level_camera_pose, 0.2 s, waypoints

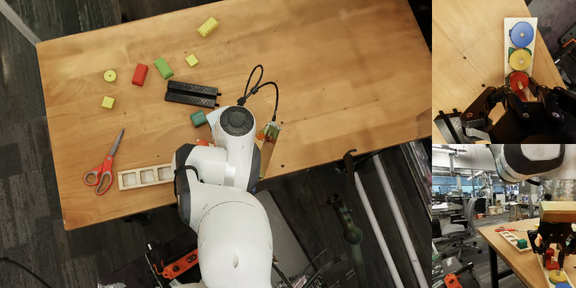R 37 1092 248, 0 100 0, -33 0 -94, 37. Camera 1118, 0 97 26, 100 0 0
R509773312500600500467500406037

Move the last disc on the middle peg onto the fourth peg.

R509770311500600500467500406000
